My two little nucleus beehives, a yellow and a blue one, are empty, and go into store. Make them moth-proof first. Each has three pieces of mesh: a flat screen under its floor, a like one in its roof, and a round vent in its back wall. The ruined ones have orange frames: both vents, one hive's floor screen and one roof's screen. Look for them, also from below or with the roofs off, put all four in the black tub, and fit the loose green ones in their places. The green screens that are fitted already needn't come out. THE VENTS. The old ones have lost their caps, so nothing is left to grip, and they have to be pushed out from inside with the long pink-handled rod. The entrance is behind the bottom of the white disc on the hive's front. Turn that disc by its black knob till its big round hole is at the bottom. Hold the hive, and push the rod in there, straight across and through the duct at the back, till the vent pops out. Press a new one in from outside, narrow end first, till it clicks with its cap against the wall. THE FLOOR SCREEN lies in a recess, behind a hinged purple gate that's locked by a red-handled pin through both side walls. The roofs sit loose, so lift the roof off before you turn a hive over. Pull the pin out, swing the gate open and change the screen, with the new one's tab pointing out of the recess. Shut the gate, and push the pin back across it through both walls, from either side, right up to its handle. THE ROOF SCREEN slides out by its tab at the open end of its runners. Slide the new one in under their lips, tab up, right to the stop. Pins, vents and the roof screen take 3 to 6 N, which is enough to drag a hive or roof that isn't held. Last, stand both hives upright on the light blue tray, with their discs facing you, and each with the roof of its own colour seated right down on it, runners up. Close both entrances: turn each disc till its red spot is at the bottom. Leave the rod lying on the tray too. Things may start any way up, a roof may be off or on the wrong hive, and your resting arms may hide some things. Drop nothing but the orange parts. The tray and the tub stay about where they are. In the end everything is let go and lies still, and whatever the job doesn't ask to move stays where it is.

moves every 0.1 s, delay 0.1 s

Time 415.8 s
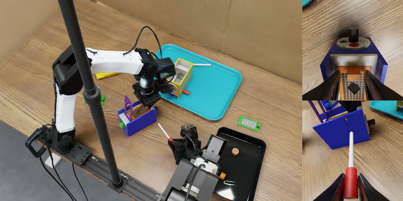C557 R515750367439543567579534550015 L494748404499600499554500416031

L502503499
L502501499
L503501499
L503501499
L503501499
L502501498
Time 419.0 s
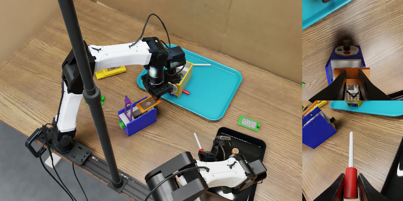C557 R542741351465556575590542510015 L504736406502600496557496418015

R540486484496507491490 L528482497489490490490
R540486483495508492490 L533482493487490489490
R539486483495508493490 L534482490487491489490
R538487483495509495490 L537482491488491487490
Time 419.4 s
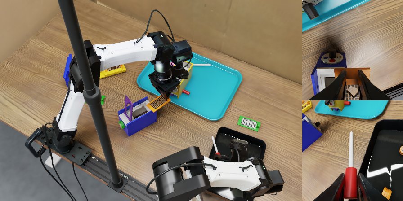C557 R556736345479562576593536496015 L515732405513598486562481424015

R537487482494510497490 L540482494489491486490
R538487482494511499490 L544480494489492485490
R527490487495508499490 L533484495491494488490
R524489489496507499490 L533485492491495489490
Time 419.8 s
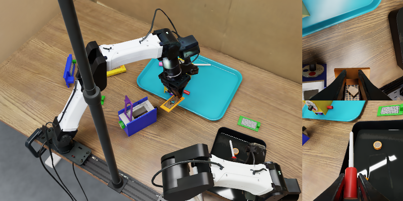C557 R567733340490566574593533484015 L526730404526594478565467431015

R524487490497507498490 L537485490491495488490
R529484489498508496490 L544485490492495486490
R524486491498506496490 L544488485491496487490
R519489493499504497490 L543491483492496487490
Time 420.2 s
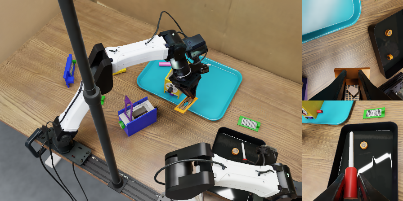C557 R573729337497568574593530477015 L537728401536590475563456435015

R515490495499503497490 L542492483492497487490
R511493497 L535500479492497490490
R508494498 L531508477493498493490
R506496498 L527515475493499496490
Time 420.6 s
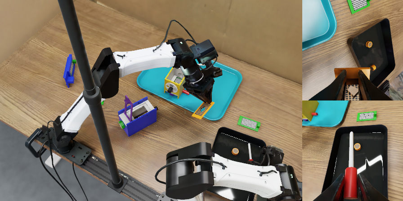C557 R576727336500568573593527474015 L552729396549582472557445439015

R506496498 L515517480494499500490
R506496499 L516519481496499499490
R506496499 L521517482499499496490
R505497499 L524517480501500496490
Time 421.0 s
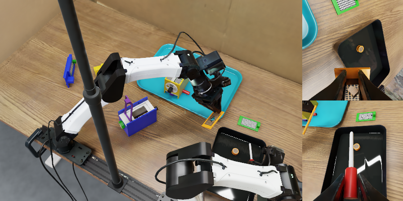C557 R577727336501568573593526474015 L562734388555578469552439440015

R502499499 L524516476502501496490
L527512475503501495490
L530505476503502492490
L521498487503500494490
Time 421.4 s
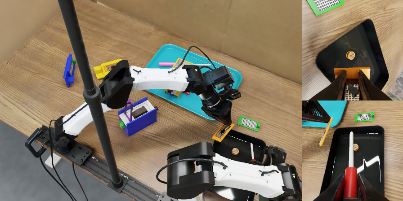C557 R577726336501568573593526474015 L569740379557576468547438436015

L517501487502501495490
L516506485502502496490
L515510484501502496490
L511513483502504498490
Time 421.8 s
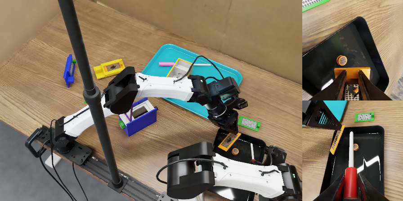C557 R577726336501568573593526474015 L574744372559574468542438434015

L508511486503505498490
L507503495503503497490
L507496502503502496490
L506490505502501496530
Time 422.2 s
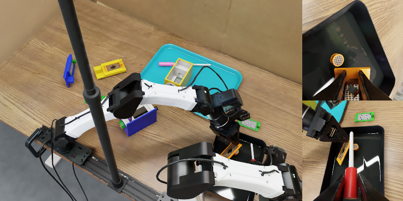C557 R577726336501568573593526474015 L575751366556575465539439431015

L505489506502500496530
L505489506502500496521
L505489506502500497500
L504490505502500497500
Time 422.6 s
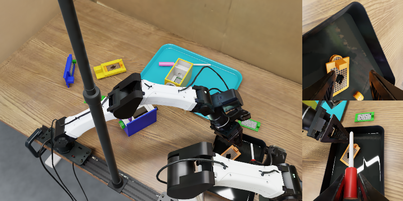C557 R577726336501568573593526474015 L576750366557574466538439431044

L503492505
L500497504
L500497503
L496486509499499500500
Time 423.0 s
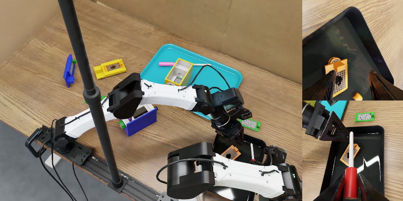C557 R577726336501568573593526474015 L577749366558574466537439430044

L493473516498499500500
L486464522499501500500
L484453526501503498500
L478449527503505498500
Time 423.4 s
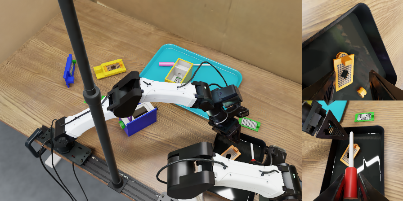C557 R577726336501568573593527474015 L572749370553578466541442430044

L475445525505507496500
L475448522505509495500
L471458522506509497500
L466470523506509500500
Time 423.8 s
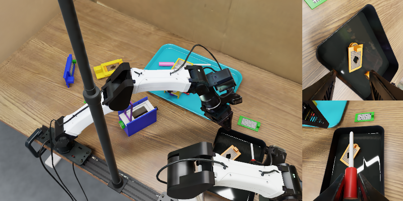C557 R577726336501568573593527474015 L564739378548581467539447425044

L462479523506509502500
L470485517504507502500
L468489516504506502500
L463491516505506503500
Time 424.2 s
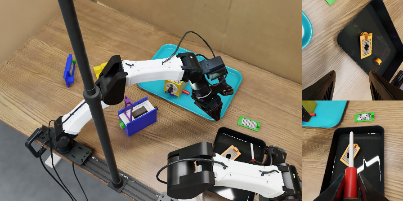C557 R577726336501568573593527474015 L554735385543585468535452420044

L456491518505507505500
L466489517505505502500
L465488518505506501500
L460489517505507502500
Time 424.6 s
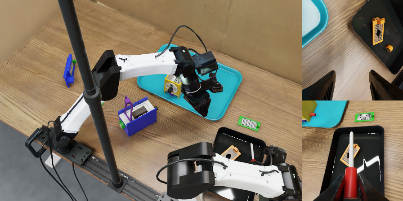C557 R577726336501568573593527474015 L543735390535589470533458415044

L455489519506507503500
L468488515505505501500
L467489513505506501500
L462492512504507503500
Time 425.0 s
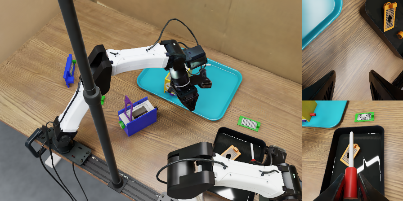C557 R577726336501568573593527474015 L532734395531591472528463411044

L453494515505507504500
L467493514504505501500
L466493513504505501500
L461495511504506503500
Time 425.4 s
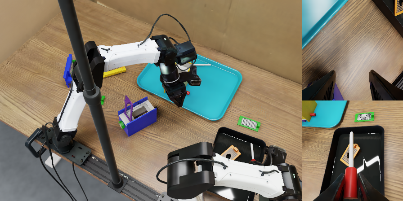C557 R577726336501568573593527474015 L522733400526593474524468408044

L453496513505507504500
L452495516506507504505
L451496516506507503505
L451497515505508504500
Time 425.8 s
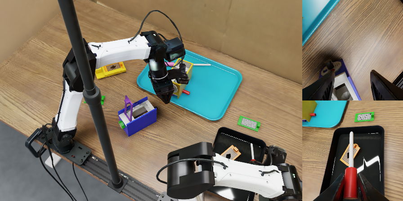C557 R577726336501568573593527474015 L510733404520595476521472406047

L450499514505508504500
L451501513505508504500
L451501512505508504500
L452502513506508503500
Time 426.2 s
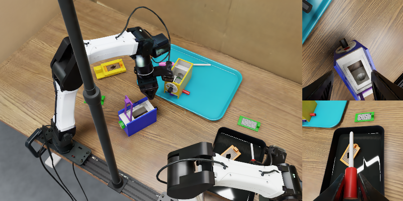C557 R577726336501568573593527474015 L494734410514597481514479403048

L453504514507508502500
L455504513507508502500
L456505513506508503500
L455507511505508503500
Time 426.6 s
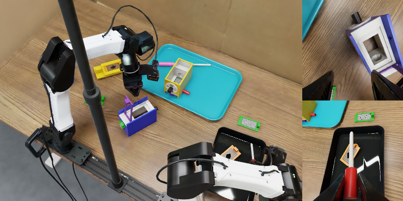C557 R577726336501568573593527474015 L480736415510599486508485401048

L453508509505507504500
L453509508505507504500
L453509507505507504500
L453510507505507504500
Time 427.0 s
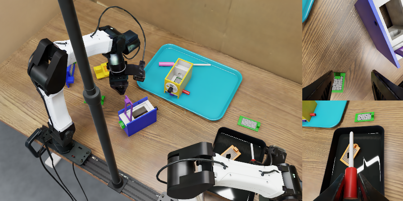C557 R577726336501568573593527474015 L468738418506599490504489401048

L453512505504508504500
L454513504504508504500
L457513503503507504500
L463515501503507503500
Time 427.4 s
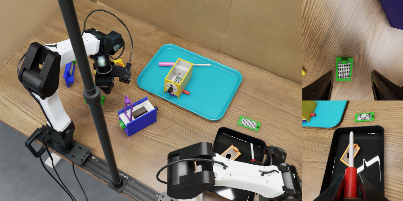C557 R577726336501568573593527474015 L454742422502600494498494400048

L470517499502507503500
L476517496501506503500
L482512495500504502500
L489511496
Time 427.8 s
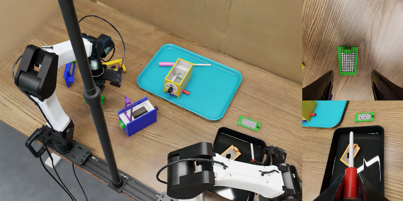C557 R577726336501568573593527474015 L446747423499600497492497400048

L493510497500502500500
L495511497
L495513495
L495513495
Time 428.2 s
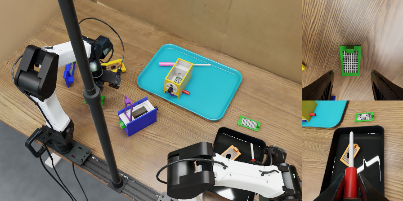C557 R577726336501568573593527474015 L445749425499600500489500401048

L495513496497499501500
L496513497498499501500
L496511496
L495509493497499501500
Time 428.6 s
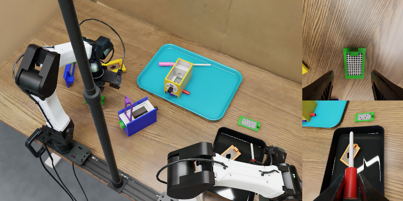C557 R577726336501568573593527474015 L446751426500600502488502401048

L495508492496499501500
L495508492496498501500
L495508492496498501500
L495508492497498501500
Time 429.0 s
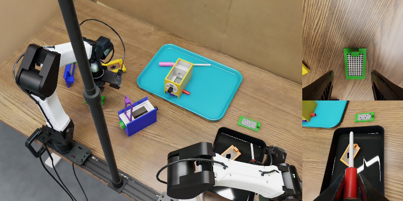C557 R577726336501568573593527474015 L446751426500600502488501401048

L496506494497498501500
L497504497
L499501499
hold
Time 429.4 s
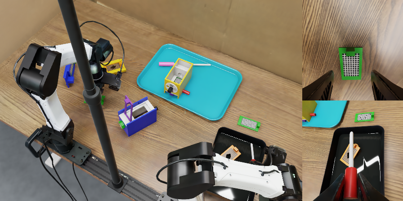C557 R577726336501568573593527474015 L444753425498600499489499401048

hold
hold
L503503498500501500500
L505506498
L506512499
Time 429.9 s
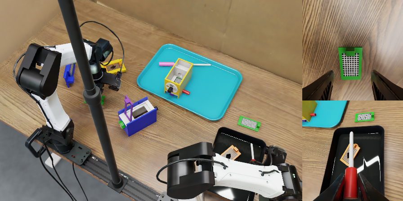C557 R577726336501568573593527474015 L444753425498600499489499401048

L505516501
L505520501500502500495
L504520500500502500495
L504514499
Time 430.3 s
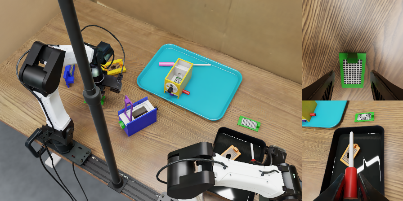C557 R577726336501568573593527474015 L445760426499600500490500401044

L503511498
L504510500
L504510499
L503507499
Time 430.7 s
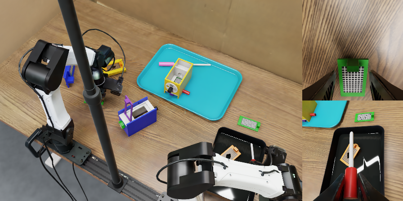C557 R577726336501568573593527474015 L445763426499600499490499401044

L503506499
L504507500
L503508499
L503507498
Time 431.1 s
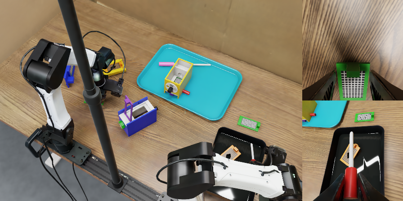C557 R577726336501568573593527474015 L445766426499600499490499400044

L503506499
L504504500
L503502499
L503501499
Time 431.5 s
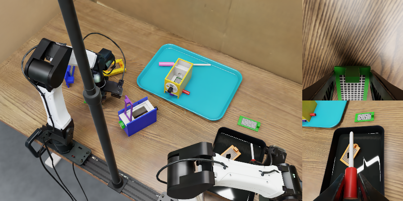C557 R577726336501568573593527474015 L445767426499600499490499400044

L503500499
L503500499
L503500499
L503500499500502500460
L503500499500502500460
L502501498500502500479
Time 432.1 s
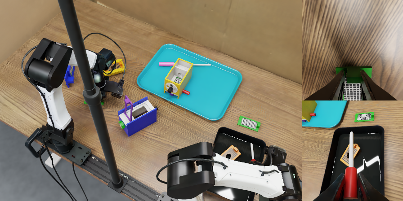C557 R577726336501568573593527474015 L445767426499600500489500401015

L501501499500501500485
L501501499500501500485
L501501499500501500485
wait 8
L504491505502501498490
L507480510504501497490
L507473510504500497490
L508465512505498497490
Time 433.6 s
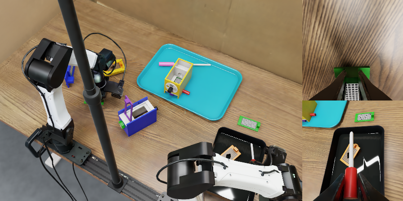C557 R577726336501568573593527474015 L445766425498600499489498401015

L516455513505496494490
L523449511504495492490
L534447511503491492490
L541448511502487493490
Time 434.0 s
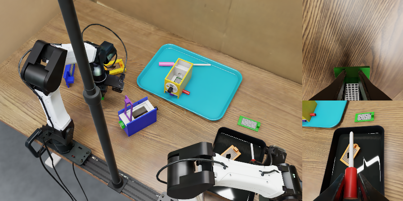C557 R577726336501568573593527474015 L448756425499600497491497400015

L550449509501482493490
L555452507500478493490
L554463502499478494490
L549471498499478494490
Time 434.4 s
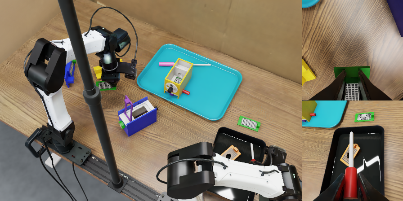C557 R577726336501568573593527474015 L465739427504600498505497400015

L545475496498479495490
L531481498498483496490
L532484496498484496490
L534485492498484496490
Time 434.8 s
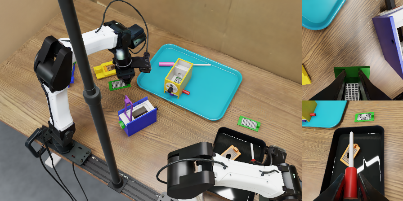C557 R577726336501568573593527474015 L475735425506600497519495402015

L543484488498483496490
L532486493498486496490
L531490491498485497490
L533493488498484498490
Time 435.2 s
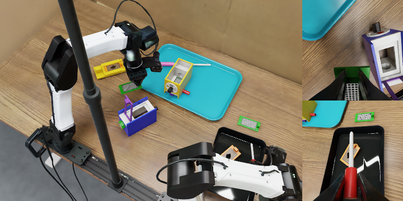C557 R577726336501568573593527474015 L486733421508600495530493405015

L539494484498484498490
L534501483498484499490
L526507485498484499490
L521509487498486499490
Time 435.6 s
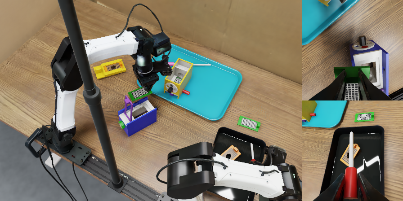C557 R577726336501568573593527474015 L497735414508599494543491410015

L516509489498488499490
L510509489498491499490
L506509489499494499490
L503507490499496499490
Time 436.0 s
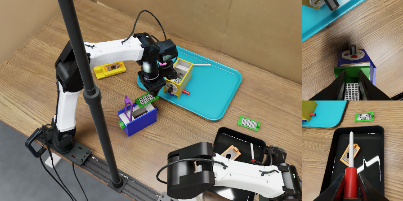C557 R577726336501568573593527474015 L501738410510599494550490414015

L502502492499497499490
L500500496
L500500498
L499501498500499499490
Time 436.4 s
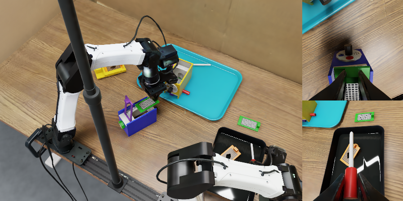C557 R577726336501568573593527474015 L501742408509599493552490415015

L498500497
L500497498
L500495499
L502492500
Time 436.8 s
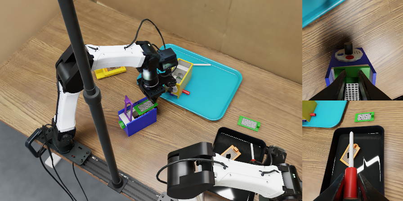C557 R577726336501568573593527474015 L500744407508599492552490415015

L503491500
L503491500
L503491501
L502491501
L502491501
L502493501
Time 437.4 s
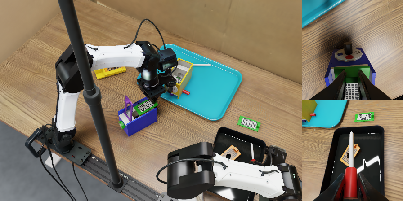C557 R577726336501568573593527474015 L500743407509599493552489415015

L502496501
L501499501
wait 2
L499502499
L496504497
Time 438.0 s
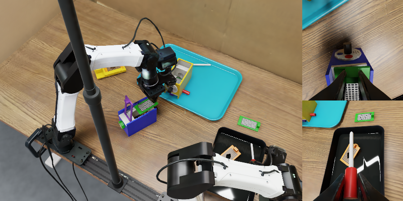C557 R577726336501568573593527474015 L500742407510599493552489415015

L492507495
L488510493
L488511492
L488511492
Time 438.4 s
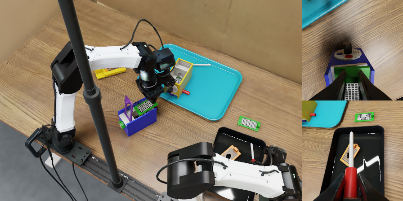C557 R577726336501568573593527474015 L499744406512599494552489415015

L491508494
L494505495
L496504497
L496504497
